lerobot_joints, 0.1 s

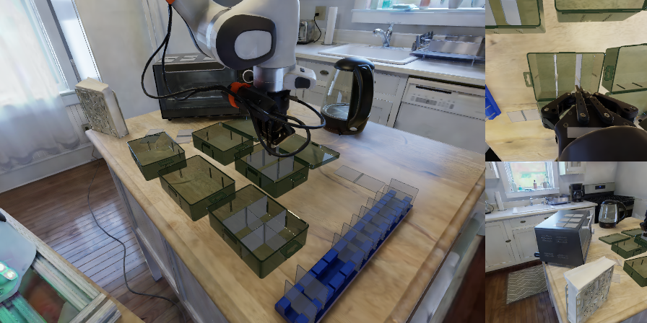R joints -41 25 8 -115 -1 142 -10, 522 -321 55, 6 3 -100, 36 93 5, 2. Camera 9 -560 384, 71 45 -54, 52 -85 -4
{"j1.pos": -40.8, "j2.pos": 25.2, "j3.pos": 8.5, "j4.pos": -115.4, "j5.pos": -0.5, "j6.pos": 141.7, "j7.pos": -10.4, "grip.pos": 2}

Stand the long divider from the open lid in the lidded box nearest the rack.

{"j1.pos": -40.5, "j2.pos": 25.8, "j3.pos": 8.3, "j4.pos": -115.4, "j5.pos": -0.8, "j6.pos": 142.3, "j7.pos": -10.4, "grip.pos": 0}
